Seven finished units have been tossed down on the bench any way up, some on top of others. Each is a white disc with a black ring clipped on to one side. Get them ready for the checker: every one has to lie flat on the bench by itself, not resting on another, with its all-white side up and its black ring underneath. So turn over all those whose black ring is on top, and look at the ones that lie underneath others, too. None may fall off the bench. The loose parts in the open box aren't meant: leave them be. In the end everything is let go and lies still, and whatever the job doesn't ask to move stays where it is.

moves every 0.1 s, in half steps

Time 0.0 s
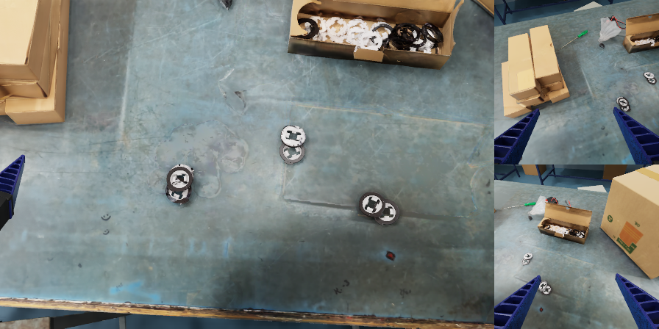C573 R587644296482556581598500521104e618614180 L429649302525559577595501469103e385620193

R487512505496500500460 L508510501496500500460
R473524513494498499460 L518520502492500501460
R448544522490494497465 L537538504484502504465
R433556529486494498484e530492595 L549550505480502504484
R413570535482494498494e530496630 L563562505478502504494e489480590
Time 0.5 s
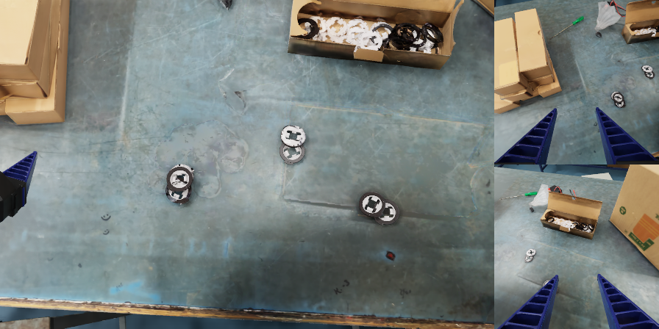C573 R576654302482563575597501523055e621611195 L437657304523568569595499469055e384615204

R402572543481492496500 L571568506478502504500e495482605
R400576541479492496500 L577570506480504504500
R404576542480494498500 L573570506482504504500
R406578544479494496500 L573572504482504504500
R408578544479494496500 L573574506485502506500
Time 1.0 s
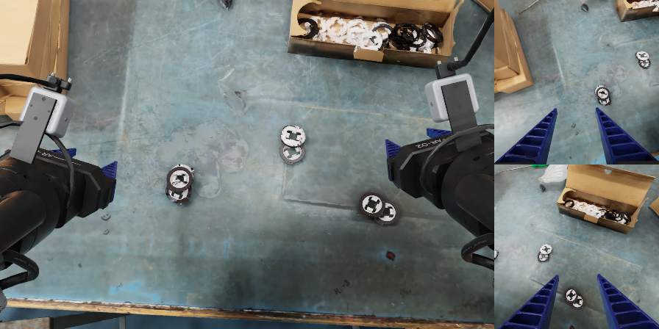C573 R550673313480576562596503528055e617611235 L456675306522579557595497468055e387611232

R410578544480494498500e431506628 L569574509487502505500
R412580544477496496500e420510617 L569576507488502505500
R416580545477496494500 L563578507492502505500
R416584543477494496500 L561582506492502505500
R437582535477496496500 L547576503494500505500
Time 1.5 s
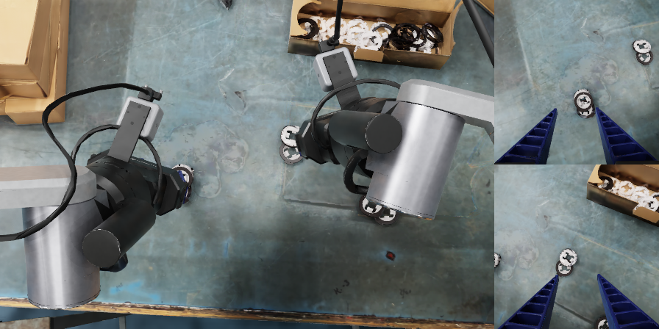C573 R527695323479587544594506534055e597616263 L474694309519584551595498467055e399614258

R453574527480498498500 L534566502498502504500
R474552519486500498500 L520548500
R487534509490500499500 L510534499500500502500
R496516504 L502516500
R500506502 L500508496
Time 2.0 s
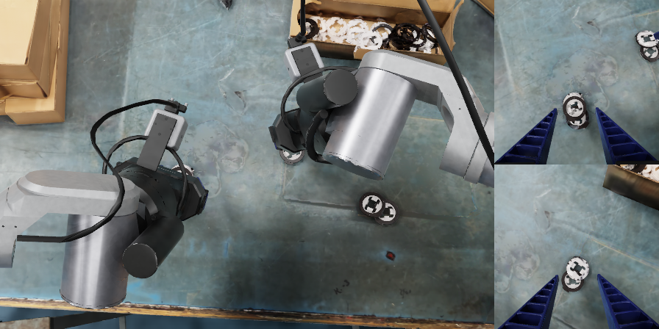C573 R521704327479591535594508534055e587622270 L478703309518584551594500467055e405619266

hold
hold
hold
R498514500
R496528500498500498500
R498536498
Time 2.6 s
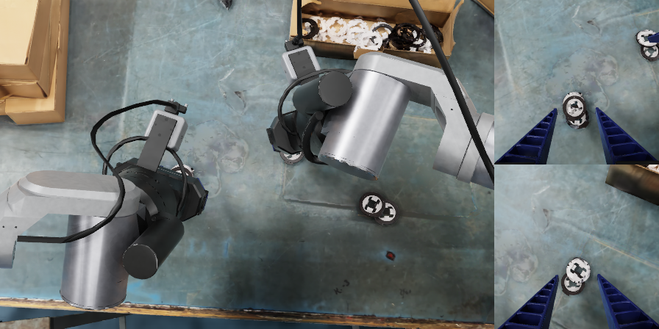C573 R521708327480592534594508534055e586624271 L478703309518584551594500467055e405619266

R496534500
R498528500
R500524500
R502516502
R502510500
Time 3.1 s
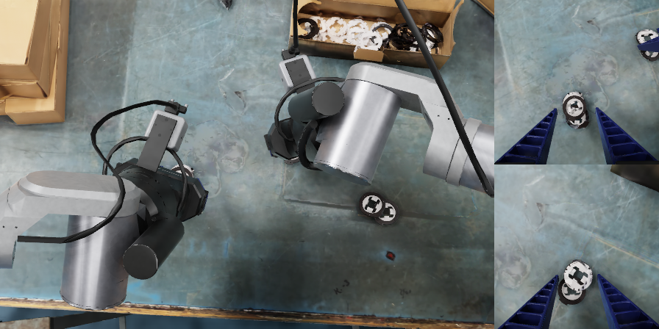C573 R520713327480592534594508534055e585627272 L478703309518584551594500467055e405619266

R500506500500500500460
R500504500500500500460
R502502500500500500460
R502502500500500500464
R508486501502502500464
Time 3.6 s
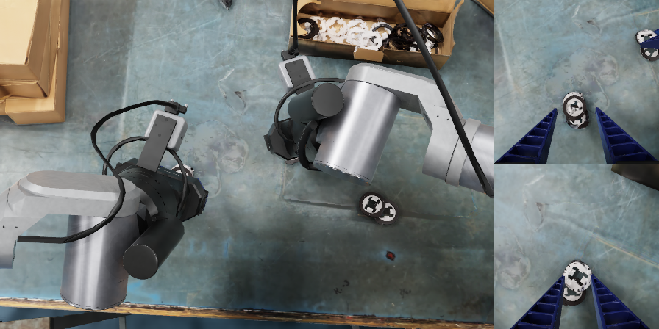C573 R521713327480592534594508534037e586626271 L478703309518584551594500467055e405619266

R514470502504504500464
R539456506512510499490
R561454506518514496490
R573482502520514496490
R572506500520514496490
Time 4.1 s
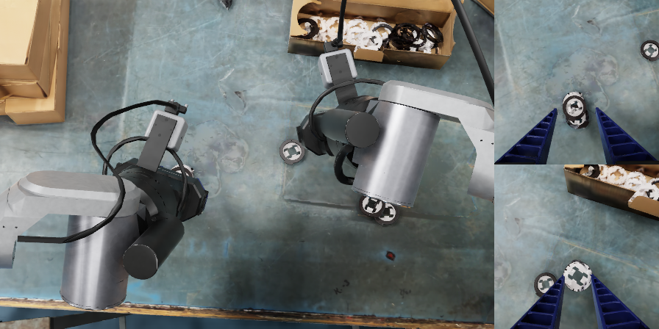C573 R535706329487586549597502523037e595621266 L478703309518584551594500467055e405619266

R550520493512512497490
R523518493508508499490
R508510497
R504504496
hold
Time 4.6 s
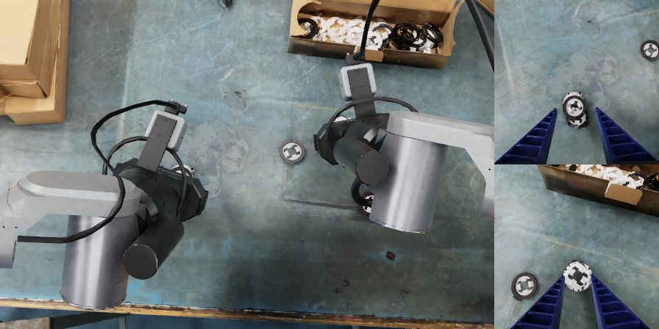C573 R540709328490584553598500518037e598623264 L478703309518584551594500467055e405620266

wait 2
R498508498 L498510500498500500500
R498518498 L496522500496500500500
R500524496500498500490 L494528503494500499500
R500520496 L496528502
R500514496 L496524504
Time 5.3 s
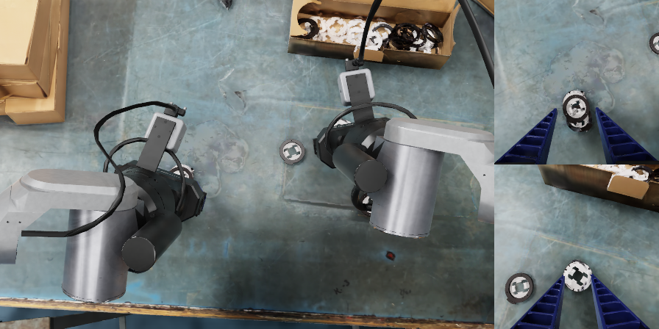C573 R540712328490583554598500519037e599624264 L477709309519585549594498467055e405622267

R498510498 L498520502
R500506498500500500518 L498514502
R500504500502500500518 L500508500
R498494498500504504515 L500504500498500500460
R496486496501510510500 L500502502498500500460
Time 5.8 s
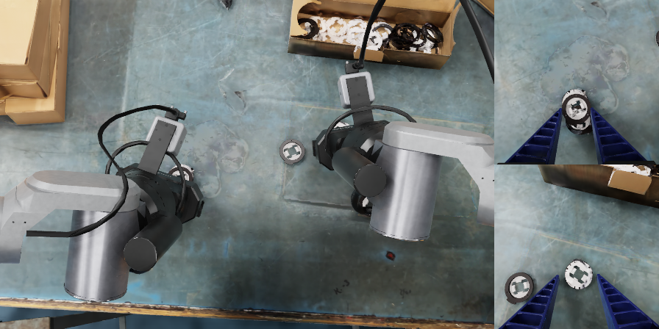C573 R539713328489583555599502516053e599625264 L477712309519586548594498467038e405623267

R492470497504516518500 L500500502500498500460
R487464493505520524500 L502500502500500498464
R481458492509524531500 L504488502495496494464
R479458490510526535500 L501476506491488493464
R478460486510524535500 L510460515484482484490
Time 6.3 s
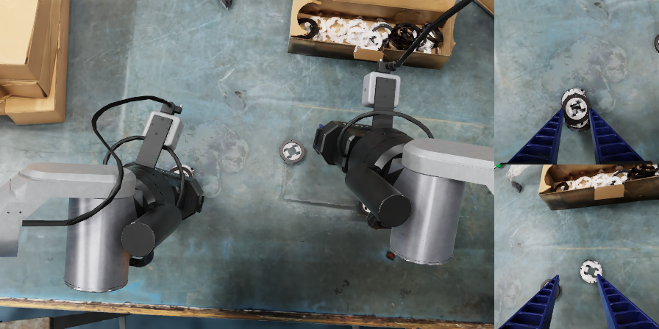C573 R536702327482575564596528495053e605625258 L477709308520588543596492472036e405622266

R477460488514524537500 L514452519477476476490
R474462485514522537500 L515444529475468471490
R474464483514520537500 L519442528470466467490
R472460483516516538500 L520444534468466465490
R472462481516514538500 L520446536470466465490
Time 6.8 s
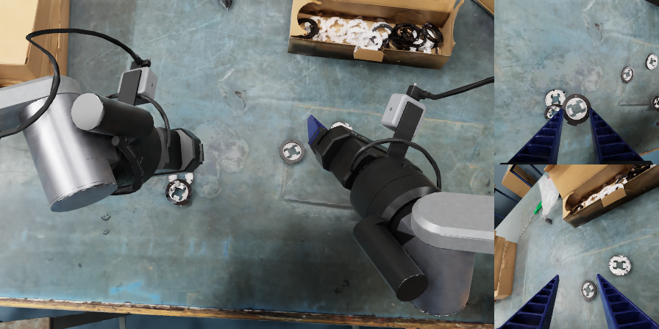C573 R529691324472556578578561484053e612630253 L482697313536590524592462506036e403619264

R470464483516512538500 L520450536468468463490
R466464484518510540500 L524450534468470461490
R464466482517506542500e505532491 L526452533466472461490
R462468482515502543500e503532494 L529454531466476461490
R462472486516498538500 L531456531464476460490
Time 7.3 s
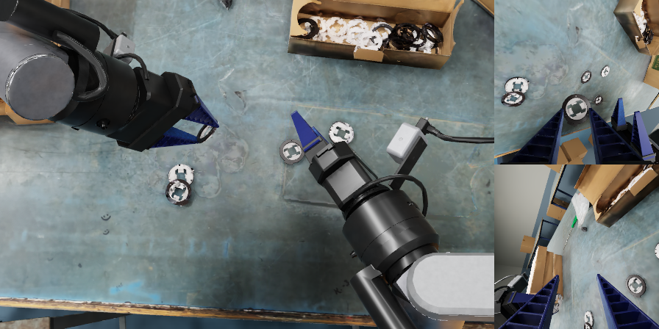C573 R520680321461528588547588494053e614640250 L490684319562578508569441543036e404624266

R461476488514496541500 L533458529464478460490e518516518
R461478494513494543500 L537462524462482460490e522516522
R464480500511492543500e492540499 L537468522462484462490
R470488503508490535500e489522507 L534478513464488468490
R472494505507488527500 L531482507469490473490
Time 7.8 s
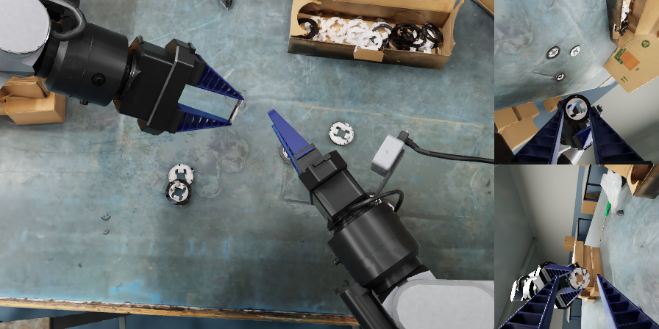C573 R510673320448501585511599506053e613652248 L500676322585553495540442571036e409631271

R483500506504492518500 L525488503480494482490
R493502507501496510500 L514494501487498487490
R496498504501500506500e494490515 L506494501493498493490
Re494486515 Le502492502
L500496502e502490500
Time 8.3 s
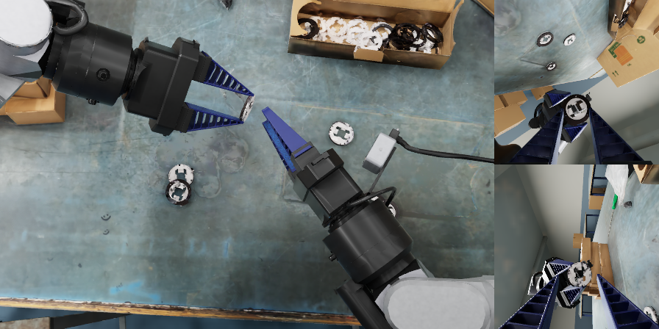C573 R508673320446496584504600507053e611654250 L503674322589545492534446577036e410633273

hold
hold
hold
hold
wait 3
R487502507
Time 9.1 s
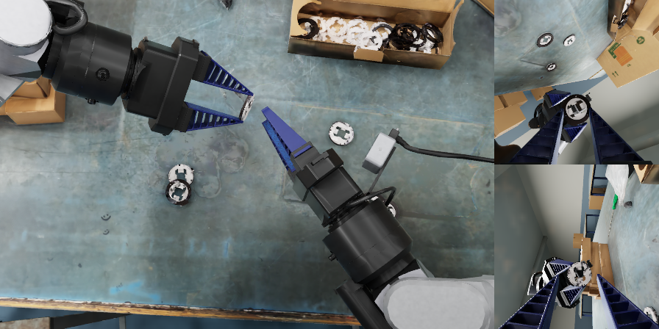C573 R508673321446496584504600507053e611654250 L503674323589545493534446577036e410633272

R473504515
R471502515500498500500
R477500514e479488528
R485500510e482484524
R490500503
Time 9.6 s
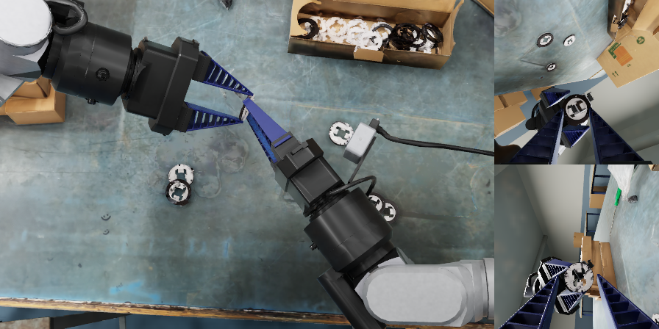C573 R502674324446495584504600508053e606653256 L503674323589545492534446577036e410633272

R496502500500500498460
R498500502500500498460
R498500500500500500460
R500500500500500500464
R500500500500500500464 L500502500500502502518
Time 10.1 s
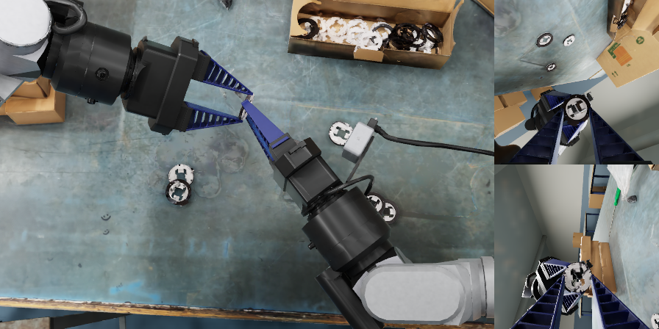C573 R502674324446496584504600508037e606653256 L502674323589546493534446576037e410633272

R500500500500500500464 L500502500500500502518
R514504497497502494490 L488506501505502506516
R529508493495504487490 L476510503509504513500
R549514489487508473490 L464516500519504524500
R561520487482512464490 L457520495526506533500
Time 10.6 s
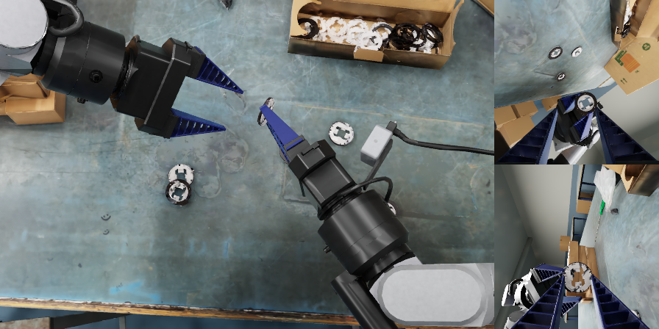C573 R510677323451510586520598499037e609645254 L497678323581558495544444570054e409628271

R567520487477512458490 L458526482531510541500
R573526488473510453490 L461530476535512547500
R576526494472508449490 L465532470535512547500
R574528496472506449490 L468534465535512547500
R572530500473502451490 L470540461535514547500
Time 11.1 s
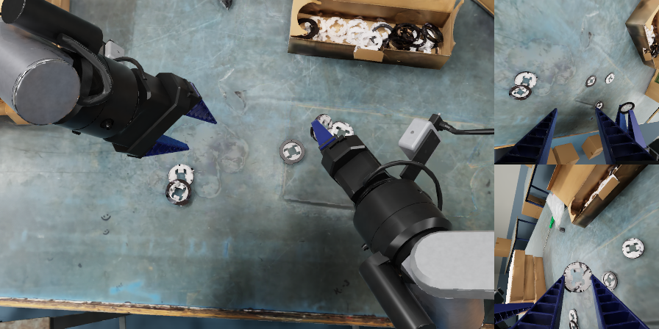C573 R530687320472552581560575472036e611622252 L486687317550586513573450547054e405615264

R575536504471500451490 L473542459535514547500
R575540508473498451490 L473546459533514547500
R573542508473494451490 L475548458533514547500
R569550507472492449490 L480554460533514547500
R563550509472492449490 L482556462533514547500
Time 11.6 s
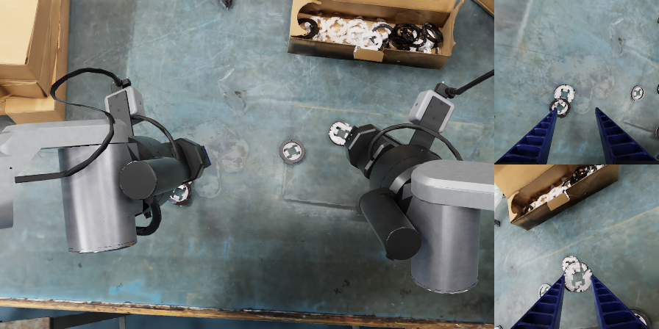C573 R549700321500579562588529462036e604612255 L478700309513591540593475527054e412607265

R547548507477490454490 L485550471529512541500
R535540508482490462490 L489542477524512536500
R522528502487492473490 L493528489517508524500
R512516503494496483490 L495520492510504515500
R506508499497498492490e493512509 L496510498505502508500
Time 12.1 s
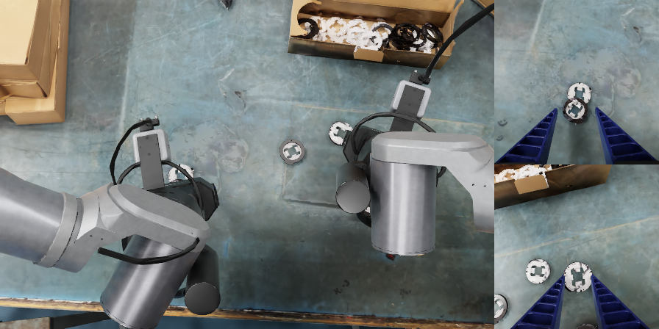C573 R555708321518584552594501467036e593612264 L476708305495584554598494518054e427608274

Re502510502 L500504498
hold
hold
hold
R500510500 L500512500
R502522500498502498490 L500524500500498500500
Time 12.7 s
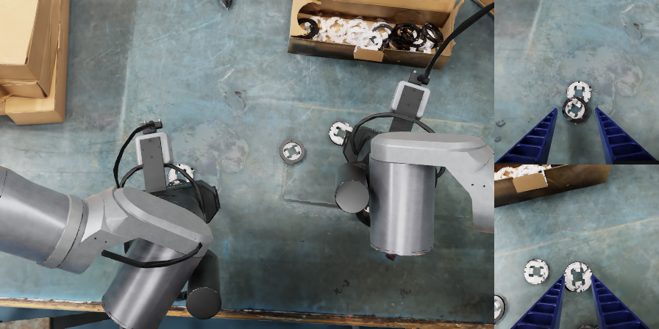C573 R555710321518584552594500467036e594613264 L476709305495584555598494517054e428609275

R500526498 L498528498
R502522498 L498522500
R502516498 L498514500
R502512498 L498510500
R500506498500500500518 L500506502500498500460e492518505
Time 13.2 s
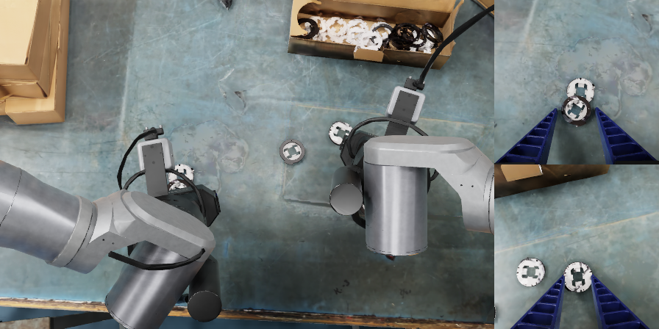C573 R555713321519584551594499467037e593615265 L476714305495584554598495518047e429612276

R500504498500500500518 L498504502500498500460e490518503
R496492498497502506515 L502502500500500498460
R490480499493502511500 L500502498500500500464
R479458508488502523500 L502488500501500494464
R469448511481504532500 L506474501502500486464
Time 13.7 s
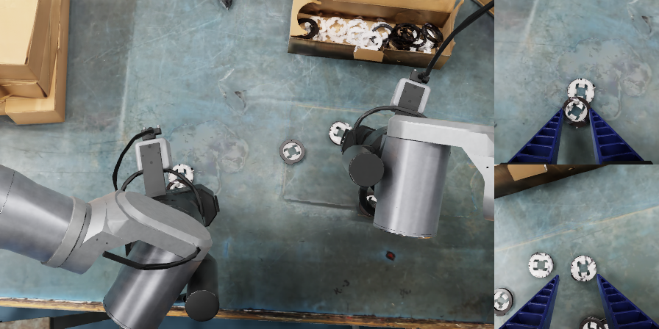C573 R552709320509590543594508465053e596614263 L476712305497584555598492518036e425614275

R464440520480508538500 L513454511507500471490
R454438521479508545500 L520444514512500461490
R452442521475508547500 L522440516513500452490
R452446519475510547500 L524440516514502446490
R450450519475510545500 L522440520514500446490
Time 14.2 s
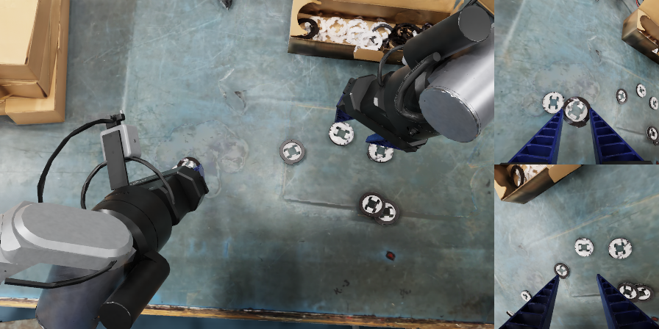C573 R539694323472594521582535455053e599615261 L482697310530571564586451514036e404614262

R446452518472508543500 L524444518512500446490
R444454518473508545500 L529444523514500444490
R441454516475508545500 L529450523514500444490
R441458512474508543500 L529454527512498446490
R437460511473508545500 L531456529513498448490
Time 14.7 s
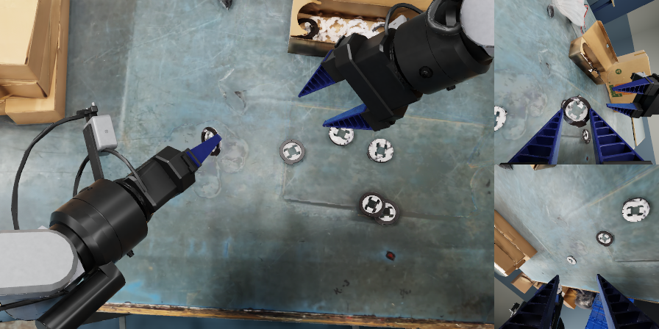C573 R523682326437577502561551440053e593625268 L491682316559537571549413504036e392624252

R439464509473508545500 L537460530514500446490
R440468506473508545500 L541466530512500446490
R448476502476506539500 L533476529511498455490
R457484497479504532500e475530511 L529480525510500461490e518580520
R472488497486504524500e487516505 L518490520507500473490
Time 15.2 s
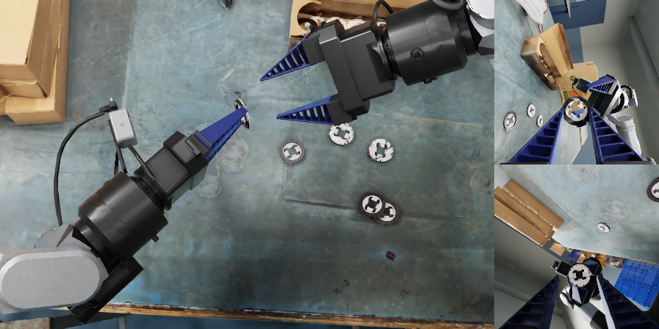C573 R509674326413549491539555426053e585635273 L501674322569502572509401494036e393642256

R488502497491502511500 L510496515504498483490
R494502499494500505500 L505498508503498492490
L500498504e507494509
L500496502e505488510
L500496502
